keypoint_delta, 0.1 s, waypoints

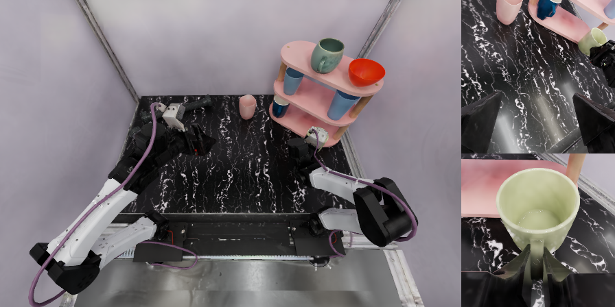R 330 731 461, 60 25 76, 79 0 -62, 12. L -101 544 380, 56 29 78, 81 -41 -43, 87. Camera 855, -1 86 51, 100 2 0

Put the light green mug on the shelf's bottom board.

R510500510509500493491500507 L500500500
